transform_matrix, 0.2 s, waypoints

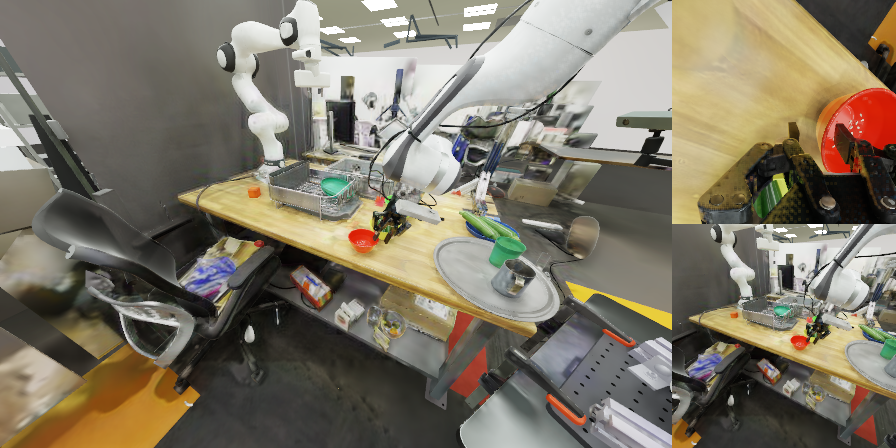R 617 123 55, 10 32 -94, 35 87 33, 36. Camera 200 522 468, 75 -39 -54, -45 -89 2
matrix: -0.929 0.354 0.105 0.617 0.369 0.874 0.317 0.123 0.021 0.333 -0.943 0.055; gripper: 0.036

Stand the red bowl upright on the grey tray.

matrix: -0.928 0.351 0.120 0.629 0.371 0.876 0.308 0.126 0.003 0.331 -0.944 0.045; gripper: 0.000
